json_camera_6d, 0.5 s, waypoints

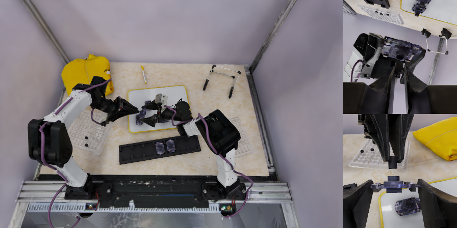R -134 -3 881, -99 -14 -6, 10 -88 46, 64. L -170 -13 858, 73 36 57, -16 -73 66, 13. Camera 931, 2 -46 -89
{"right": {"position": [-0.134, -0.003, 0.881], "rotation": [0.115, -0.450, -0.886, 0.100, -0.882, 0.461], "gripper": 0.064}, "left": {"position": [-0.170, -0.013, 0.858], "rotation": [-0.661, 0.578, 0.479, -0.157, -0.731, 0.664], "gripper": 0.013}}

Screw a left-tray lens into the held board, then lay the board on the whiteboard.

{"right": {"position": [-0.134, -0.003, 0.881], "rotation": [0.114, -0.451, -0.885, 0.099, -0.881, 0.462], "gripper": 0.023}, "left": {"position": [-0.162, -0.008, 0.868], "rotation": [-0.665, 0.573, 0.479, -0.156, -0.734, 0.662], "gripper": 0.000}}
